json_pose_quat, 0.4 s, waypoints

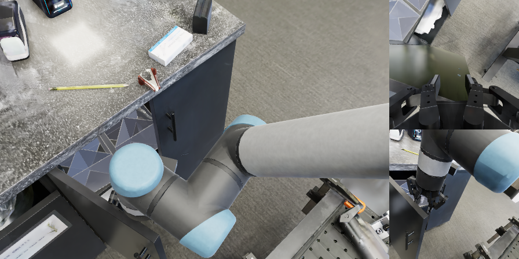R 508 241 -46, 10 0 -99, -82 -56 -9, 40. Camera 263 325 714, 37 -34 -86, -67 -74 0
{"arm": {"position": [0.508, 0.241, -0.046], "rotation": [0.024, -0.882, 0.468, -0.046], "gripper": 0.040}}

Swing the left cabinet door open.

{"arm": {"position": [0.516, 0.288, -0.057], "rotation": [0.067, -0.825, 0.543, -0.138]}}
